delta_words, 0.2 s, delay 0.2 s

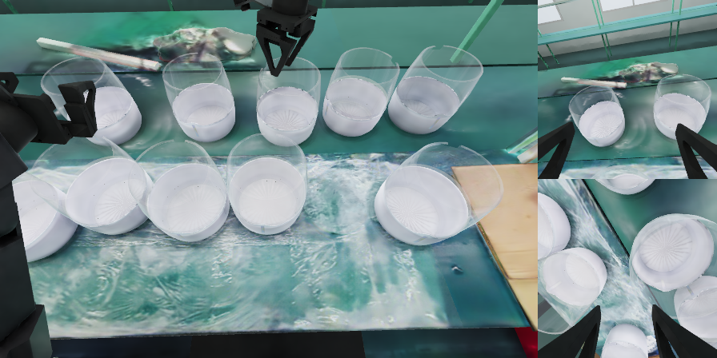R 23 286 419, -10 98 -15, 49 18 86, 49. L -313 226 288, -6 22 97, 99 16 2, 99. Base. Camera 524, 0 87 50, 100 1 0

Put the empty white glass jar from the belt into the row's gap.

R left 3 down 43 away 6 tipaway 0 open 1 L right 0 tipaway 0 open 1 B500500500
